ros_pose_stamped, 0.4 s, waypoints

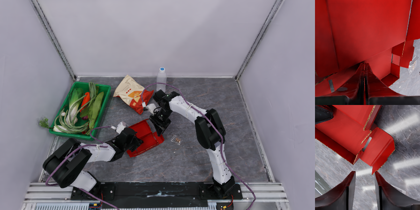R 290 -14 59, -22 40 -89, 74 -52 -42, 28. L 255 89 16, 64 -33 -70, 37 -67 65, 0. Camera -160 16 981, 56 -2 -83, 0 -100 2
right_pose: {position: {x: 0.2901, y: -0.0137, z: 0.0592}, orientation: {x: -0.872, y: -0.430, z: 0.010, w: 0.235}}
right_gripper: {position: 0.0279}
left_pose: {position: {x: 0.2549, y: 0.0885, z: 0.0165}, orientation: {x: 0.871, y: 0.298, z: 0.271, w: 0.280}}
left_gripper: {position: 0.0000}

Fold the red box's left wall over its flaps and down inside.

right_pose: {position: {x: 0.3045, y: -0.0259, z: 0.0546}, orientation: {x: -0.941, y: -0.259, z: 0.055, w: 0.209}}
right_gripper: {position: 0.0271}
left_pose: {position: {x: 0.2496, y: 0.0934, z: 0.0089}, orientation: {x: 0.878, y: 0.298, z: 0.264, w: 0.265}}
